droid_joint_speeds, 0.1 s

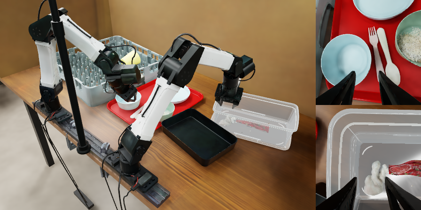R joints -12 126 102 -49 -9 -31, 488 -328 85, 31 11 -94, 32 -95 -1, 47. L joints -57 98 60 -40 -33 -50, 248 11 92, 55 12 -83, -2 -99 -15, 38. Camera -364 -705 711, 60 55 -58, 67 -74 0

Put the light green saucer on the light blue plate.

[0.00, -0.01, -0.03, 0.03, 0.00, 0.00, 0.49, 0.00, 0.00, 0.00, 0.00, 0.00, 0.00, 0.61]
